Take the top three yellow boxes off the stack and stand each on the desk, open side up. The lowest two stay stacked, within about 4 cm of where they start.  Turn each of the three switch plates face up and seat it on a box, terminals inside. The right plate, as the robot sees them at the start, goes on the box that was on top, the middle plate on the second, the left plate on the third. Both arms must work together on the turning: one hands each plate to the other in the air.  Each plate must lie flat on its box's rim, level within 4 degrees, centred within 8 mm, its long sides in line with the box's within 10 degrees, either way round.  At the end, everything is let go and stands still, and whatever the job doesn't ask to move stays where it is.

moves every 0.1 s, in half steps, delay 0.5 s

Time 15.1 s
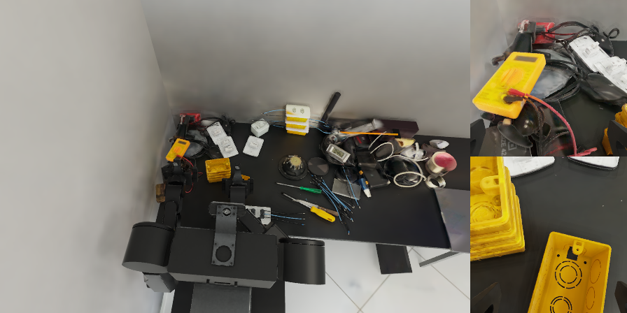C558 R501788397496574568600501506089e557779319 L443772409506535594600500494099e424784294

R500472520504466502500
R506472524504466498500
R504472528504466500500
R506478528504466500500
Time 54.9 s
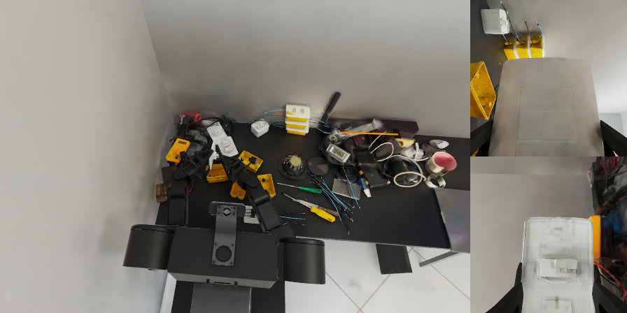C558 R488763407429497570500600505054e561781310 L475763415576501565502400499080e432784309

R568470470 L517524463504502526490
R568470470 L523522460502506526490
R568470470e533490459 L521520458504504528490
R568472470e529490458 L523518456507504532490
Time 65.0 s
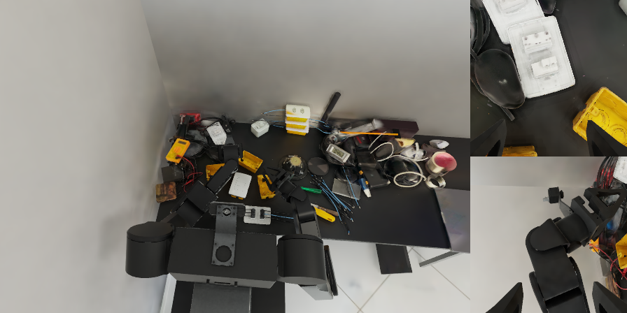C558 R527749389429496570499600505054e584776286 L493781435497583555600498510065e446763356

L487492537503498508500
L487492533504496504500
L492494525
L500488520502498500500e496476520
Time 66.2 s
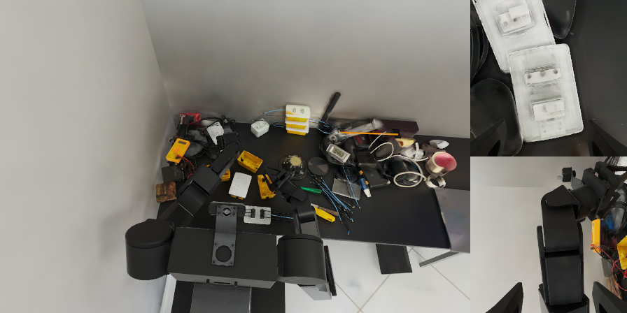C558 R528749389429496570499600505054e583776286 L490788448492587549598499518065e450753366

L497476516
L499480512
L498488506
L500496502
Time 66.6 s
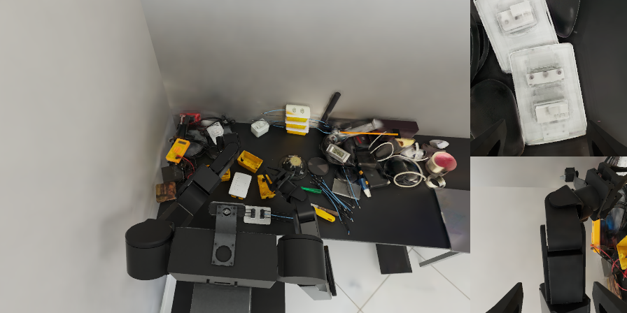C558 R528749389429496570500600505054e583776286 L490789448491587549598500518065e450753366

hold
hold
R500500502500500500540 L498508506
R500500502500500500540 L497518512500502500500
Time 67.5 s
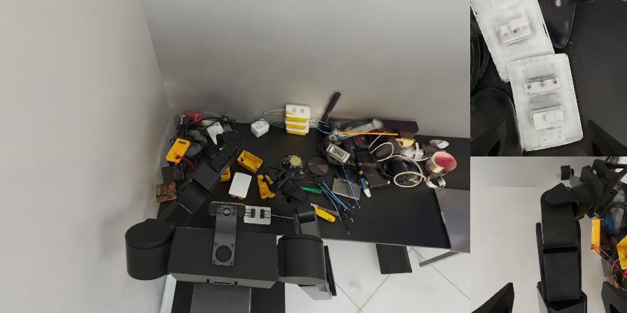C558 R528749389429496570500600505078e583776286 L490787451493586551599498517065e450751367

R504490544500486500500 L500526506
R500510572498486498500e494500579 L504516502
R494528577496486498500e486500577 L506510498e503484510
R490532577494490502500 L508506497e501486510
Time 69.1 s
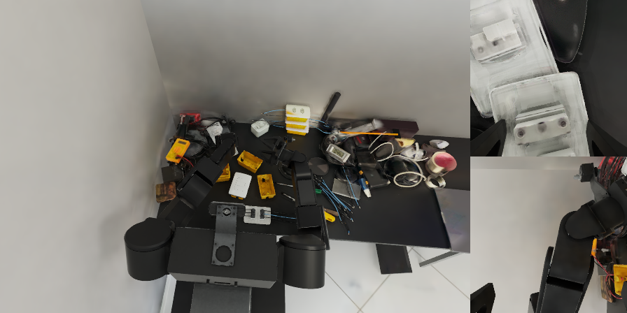C558 R525754423411498546500600504099e581768325 L488801458495586550599498514058e453745371

R493502511 L500490500e489490509
R492502503 L494466502
R492500501 L498446502
R492500501 L508424505507504493490
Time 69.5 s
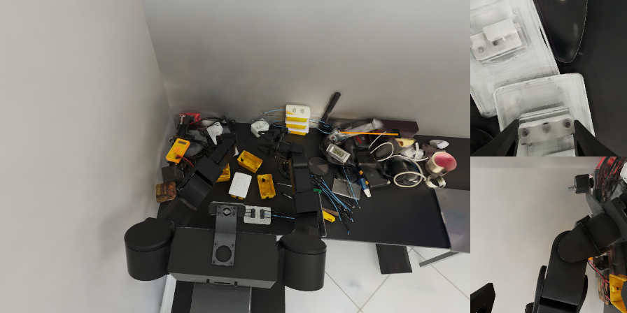C558 R524757432408498540499600502099e579763335 L488801458495586551599498513043e453745371

R492500501 L512416505511504489490
R494500502 L512428501515502481490
R496500502 L516448495516502473490
L517470485513502463490
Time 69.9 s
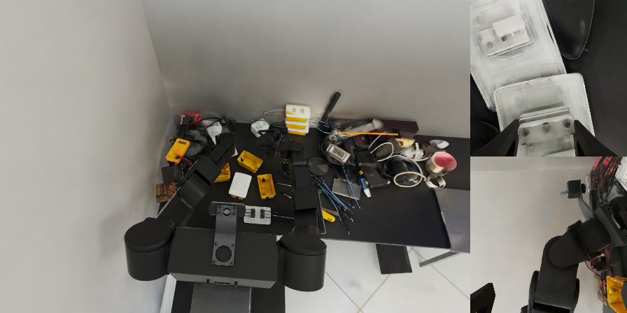C558 R524758434408499540499600501099e578762337 L487798457493587548599499515043e450744372

L514488477511502459490
L508486477513502461490
L510478479513500461490
L511474481513500459490
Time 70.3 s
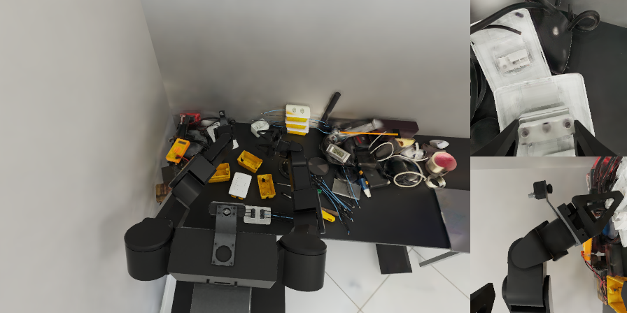C558 R523758434408499539499600501099e578762337 L489782459503583556598487513043e444746371

L513476483515500459490
L505480482515500461490
L506482479511500461490e488540455
L504480480511500461490
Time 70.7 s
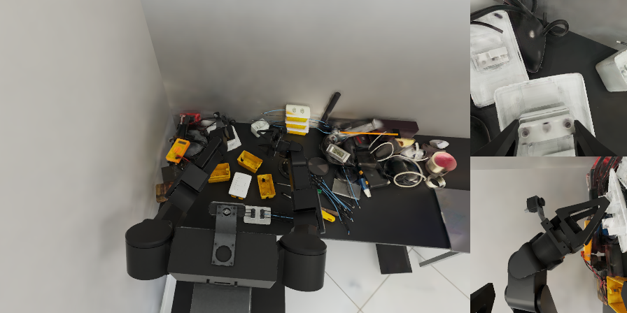C558 R523758434408499539499600501099e578762338 L491780456522575562593464510043e439754365

L503476484515500463490
L501480482513498461490
L504486480511498461490
L512482479511500461490
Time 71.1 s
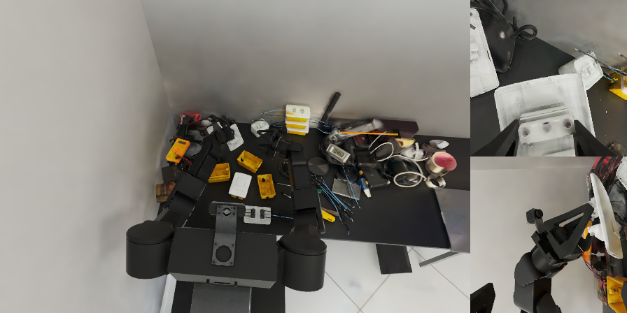C558 R523758434408499539499600501099e578762338 L494775454542560568579439504043e437762357

L516480477511502461490
L512480479513500461490
L508484479511498461490
L511490481507500463490e506516471
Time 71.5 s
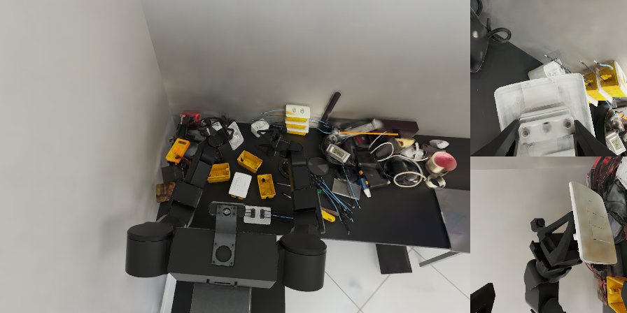C558 R523758434408499539499600501099e578762338 L494769452556537574558419496043e437769348

L509494483506500469490e498510480
L507502487506500479490
L505508486504502480490
L505510486502502478490
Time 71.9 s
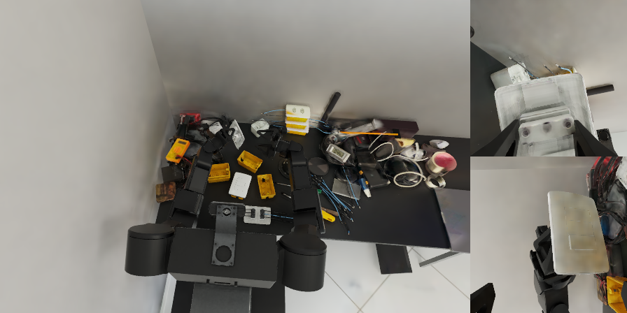C558 R523758434408499539499600501099e578762338 L496763448564512576535407486043e439773342

L503506490500500480490
L505506490499498484490e495504492
L505506492501498486490e488502495
L509512487
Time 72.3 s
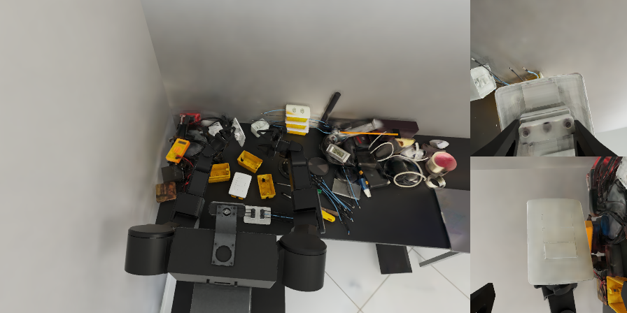C558 R523758434408499539499600501099e578762338 L498758446566494575517404478043e440775339

L502518494
L498514494
L500514494
L500514494
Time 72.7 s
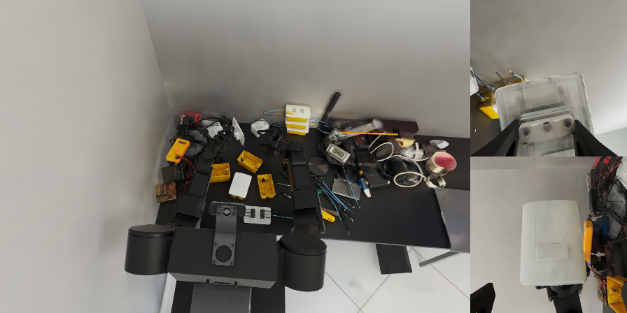C558 R523758434408499539499600501099e578762338 L499756446563484576505403475043e441776338

L500514494
L498512494
L498506496
L500500498
hold
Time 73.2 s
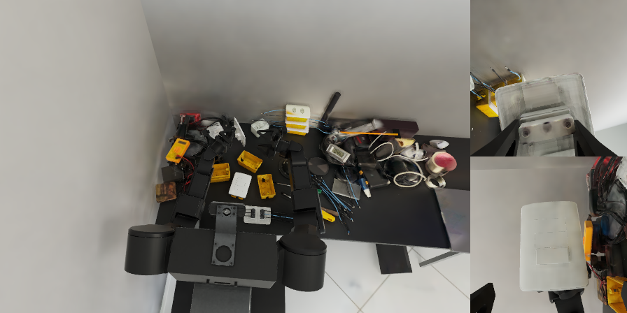C558 R523758434408499539499600501099e578762338 L499757445564484575505403475043e440776338

hold
R488500505
R477500508502498500500
R453502516502494500500
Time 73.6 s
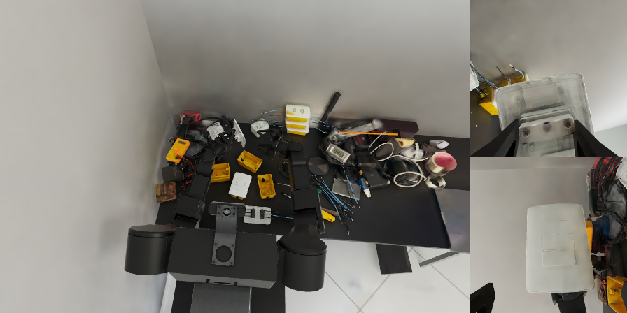C558 R523758434408499539499600501099e577762338 L499759445564485576505403476043e439776337

R438506523502494500500 Le485496507
R449506520 Le481494510
R451508516500496500500
R451510520502496498500 L498496504
R460508521 L498494504
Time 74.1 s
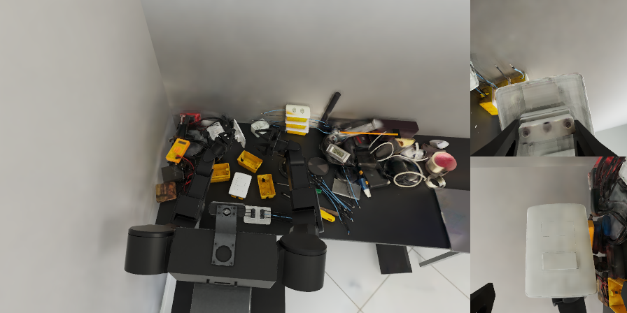C558 R518758436407498537499600502099e575762340 L499759445564485576505403476043e439776337

R465502513 L500496502
R487506507
R496506504 Le483494509
R498504502 Le483494509
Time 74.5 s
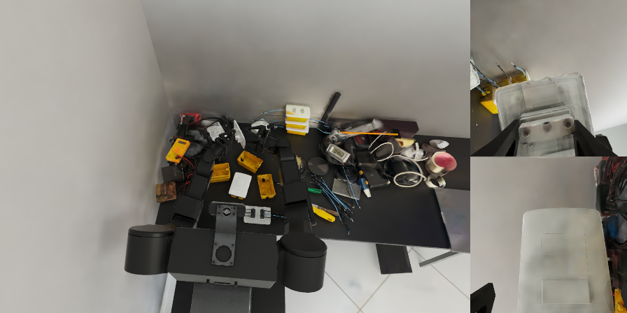C558 R508759439406498534499600504099e569760345 L499760444564485575505403477043e437776338

hold
L500492504
L500492504
R500500500500500500466 L500492504
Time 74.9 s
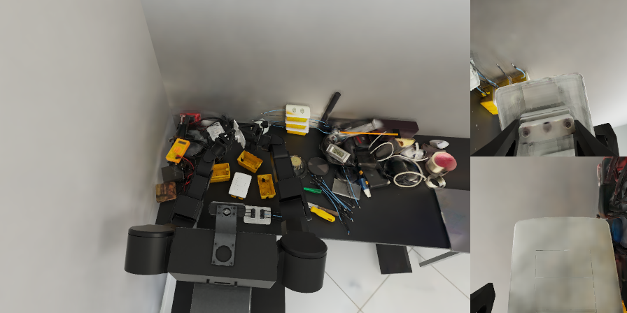C558 R503759441406498533499600504099e565759349 L499759444563485576504403477043e437776338

R500500500500500500466 L502494502
R500500500500500500479
R500498500500500502485
R500498500500500502486
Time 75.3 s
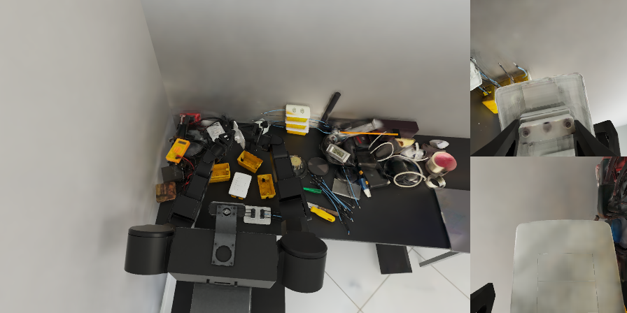C558 R502759442406498533499600504099e565759349 L499760444564485576505403477043e435775338

R500498500500500500485
hold
hold
L500500500498502500517
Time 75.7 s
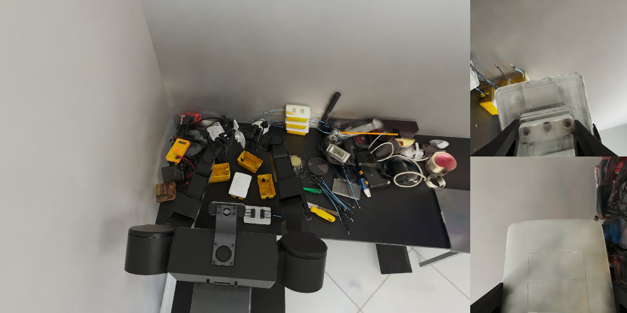C558 R502760442406498534499600503080e565759349 L499759444564485576505403476043e435775339

L500500500498502500517
L498500500500500502514
hold
hold
hold
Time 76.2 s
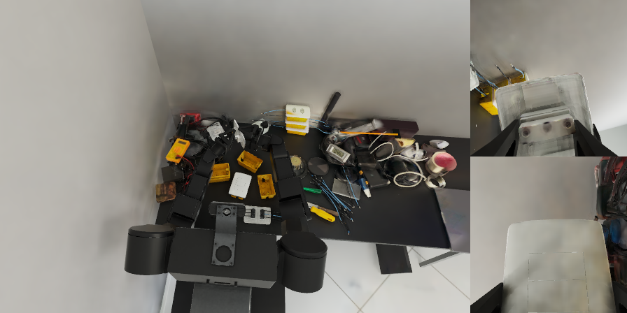C558 R502760442406498534499600503080e565759349 L499759444564485576504403477044e435775339

hold
L494502496
L491502491
L476504472
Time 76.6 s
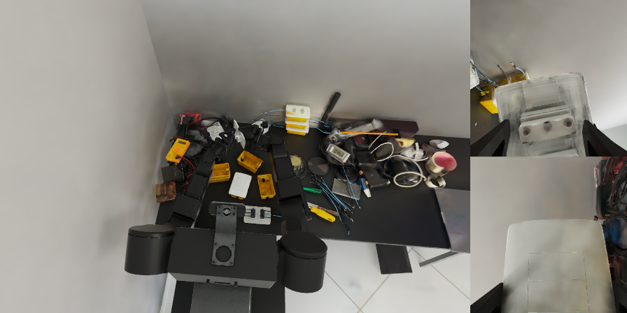C558 R502760442406498534499600503080e565759349 L499759444564485575504403477059e435775339

L464510455
R502502498504500498490 L454526446498498504509
R506504496506498494490 L450532448497496508509
R515512489511496485490 L459522469498494520505
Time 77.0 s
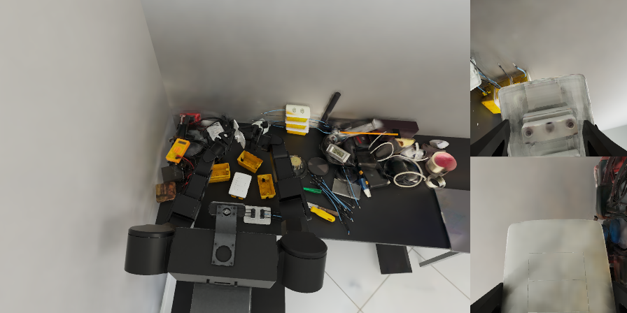C558 R502760442406498534499600503080e565759349 L498759445564486576505403477059e433775338

R523516484516494479490 L471518486496494528500
R536520479520492472490 L486514501497494532500
R542526479522492468490 L497514508497494536500
R540524477524492468490 L501512512497496536500
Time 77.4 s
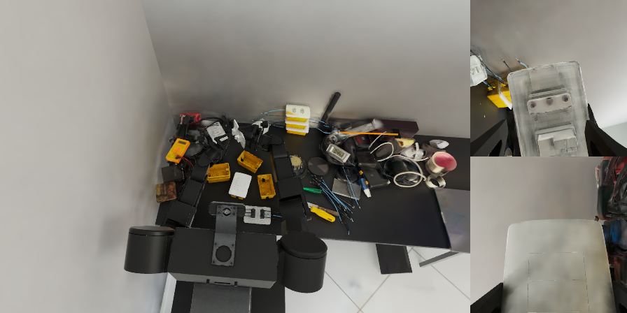C558 R502760442406498534500600505080e565758349 L493761438564487575508403477064e429777333

R536524475524490468490 L497500518501496536500
R534524473522490468490 L496502520501496536500
R536526475522490468490e533498483 L499508518499496536500
R538524473524490470490e533498481 L499510518497494536500
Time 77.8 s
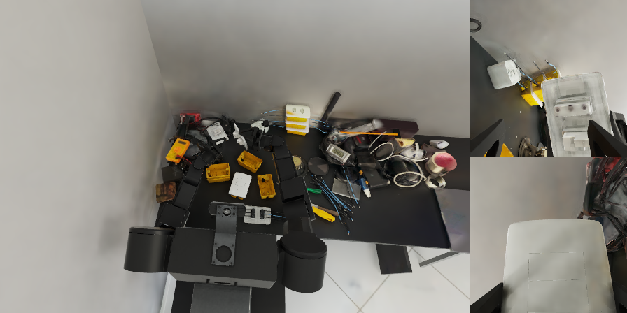C558 R506762438405511529517597520080e570757348 L486769436561508579533407485067e422776331

R536524475522492472490 L499510516497494536500
R542530473522492468490 L499512518497496536500
R540528473522492468490 L497514518497496536500
R536528471522490468490 L496516520497494538500e511478537
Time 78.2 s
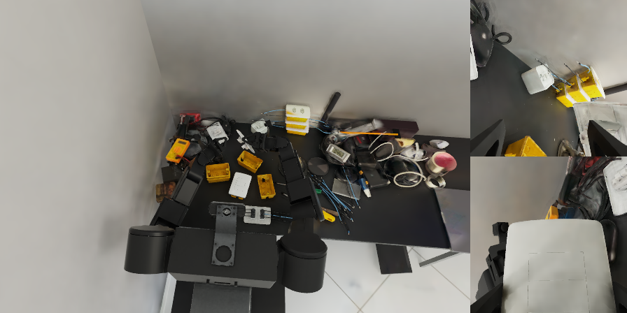C558 R511766434407528524536585539080e577755346 L485771441552525581558419488067e420772338

R534526469522490470490 L496522520495494539500e515478537
R536526471524490470490 L500524520493494537500
R538526469522490470490 L504522520495496537500
R538526471522492468490 L506520520495496537500
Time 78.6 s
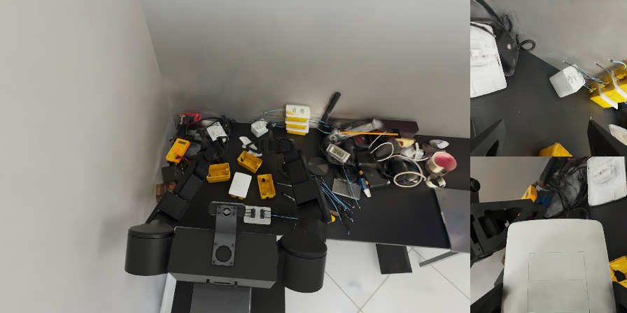C558 R518770430413543525549567555080e583754344 L484773444540540583577437493067e420768345

R536524471522490470490 L505524518493494537500
R531524467522488470490 L507522517493494537500
R534526471522490468490 L508522519495496539500
R528526472520490472490 L504526524495496535500
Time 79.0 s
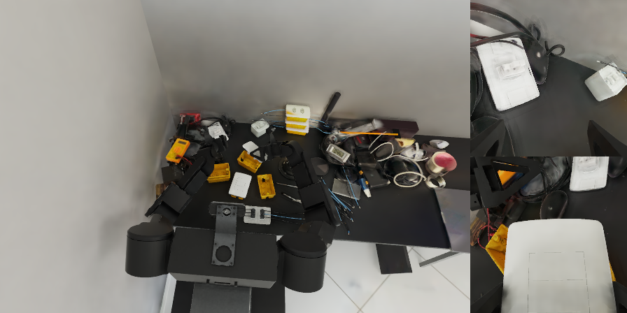C558 R523774425422557528557545569080e590752340 L480777449522551583592461499067e421762353

R522526476518492474490 L502530528494494531500
R513518483509496485490 L503522518495496518500
R501514490504496494490 L505520516497498510500
R500514498504498496490 L501520516498500506500
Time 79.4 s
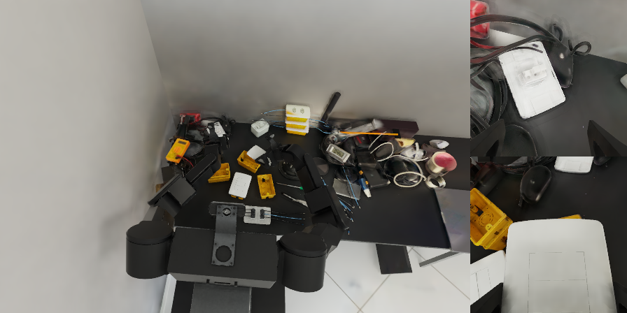C558 R529778421435568534559518578080e595751336 L479781452503558582599487505067e425756361

R500518500502498494490 L503520518498500506500
R500516500502500496490 L507514513
R498516500502500496490 L509512511498500502500
R498512496 L510506505
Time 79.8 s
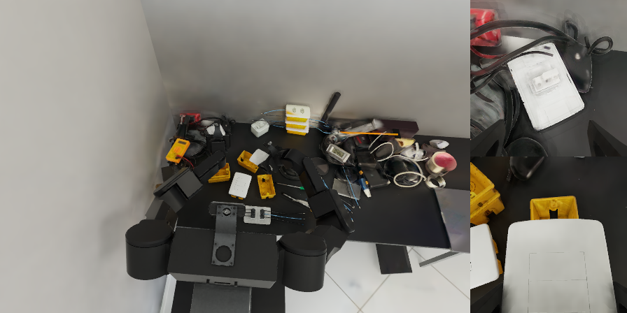C558 R531780419441571538557504582080e598750334 L478785457493560580600502508067e431751367

R496512500 L509506507
R492514503 L511508509
R490516503 L511512509
R494514502 L510510505
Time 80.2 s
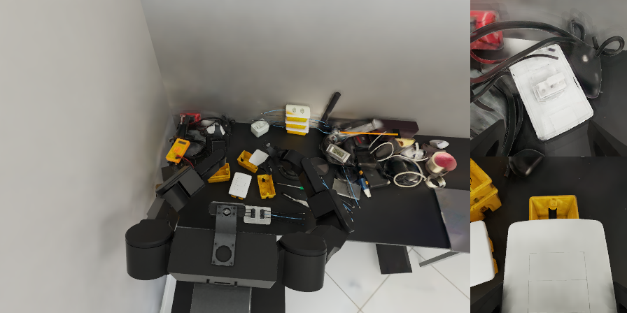C558 R531782419443572539557500582080e597750334 L477787460490559580600505508067e432750368

R502510502 L508504503
R506508502 L510500501
R506508502 L512498499
R506508502 L512500499
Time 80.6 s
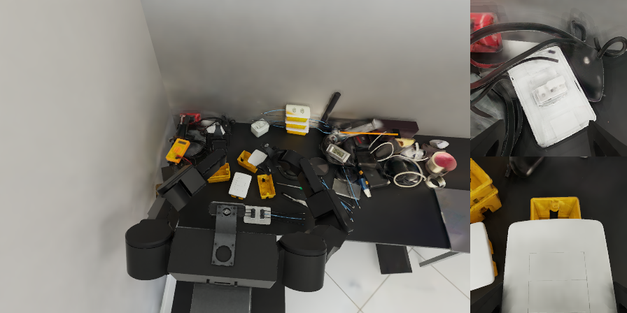C558 R529783419443572539556499583080e597751334 L477789461490559580599507508067e434750368

R506508502 L512500499
R504506502 L510500499
R502502502 L504500500
R502500500
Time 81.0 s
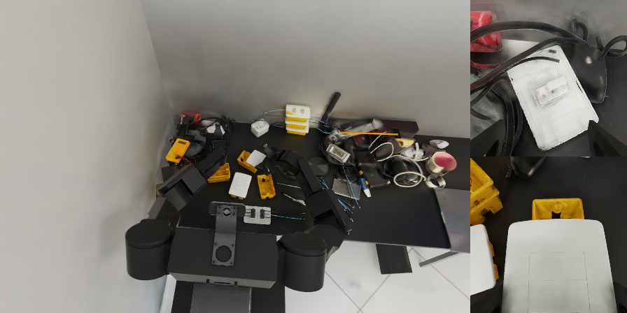C558 R528784419443572539556500583080e596751335 L477790462489559580599507508067e435749369

hold
hold
R493500507 L499504508
R485502513 L499510514500498498500
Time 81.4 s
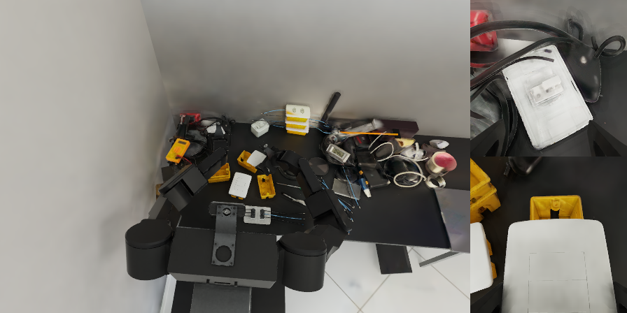C558 R529785420443573538556500583080e596751335 L478789462490560580600506508067e436749369

R462504527 L492520529500494496500
R445504537 L491530539500494494500
R443508539498498502490 L481534538498494496500
R451512536 L478534532498492498500
R478526522 L480530522498494500500
R491536509 L489524513
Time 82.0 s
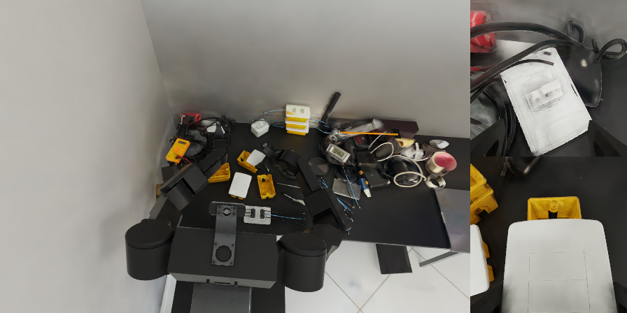C558 R527785422444573539557499582080e593751338 L479791465492559580600503508067e438748370

R500536500 L491516509
R500530498 L491514509
R496518494 L494510506
R494514494 L498508502
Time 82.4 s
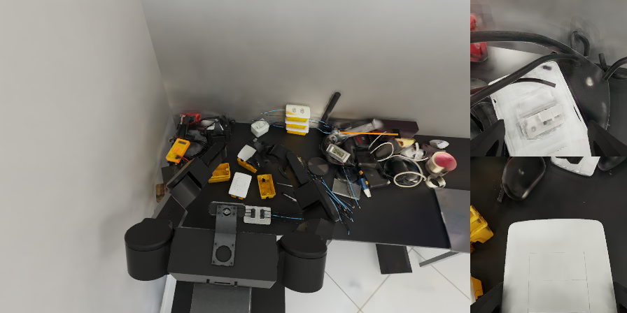C558 R517786429443572539556500583080e586751344 L477795472492558581599500510067e443745372

R494510496 L500504500
R496512494
R496512494
R496514494
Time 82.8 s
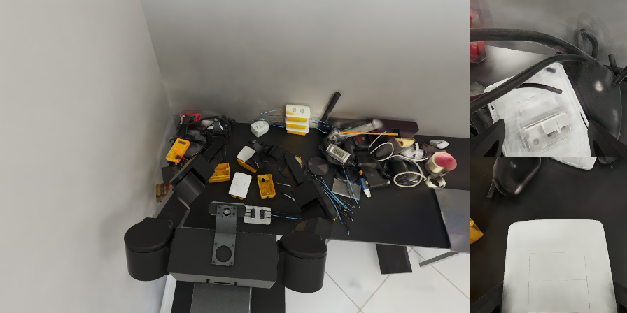C558 R518791430444573539557500582080e584751345 L476798475491559580599501511067e447742374

R496518494 L500500500500500500460
R496520494 L500500500500500500460
R495520492 L500500500500500500473
R495518492 L500502500500500500485
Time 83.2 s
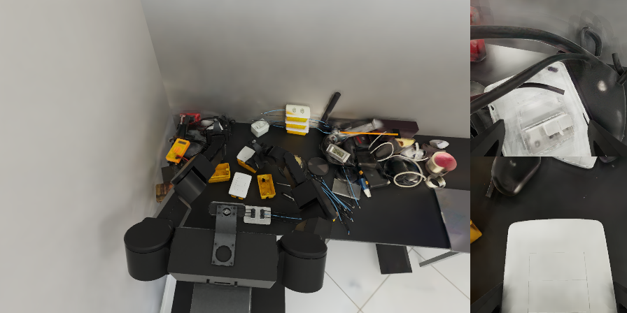C558 R517792430444573539557500582080e584751346 L476798475490559580599501511067e448741374

R495514492 L502498498500500500485
R493512493 L504494494500500500485
R495510492 L509486483
R495510492 L518480474
